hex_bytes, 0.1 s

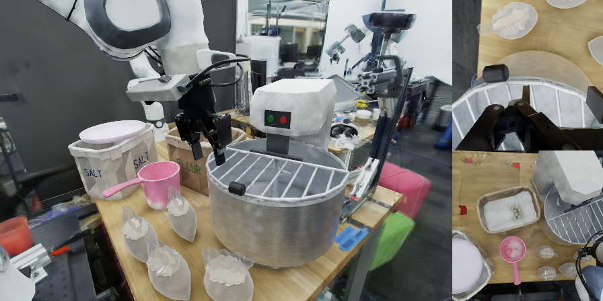R -45 204 425, 13 99 -3, -74 12 66, 64. Camera 508, -2 40 92, 100 4 0

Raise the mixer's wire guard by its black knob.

8247AF7E37E27B47E045C
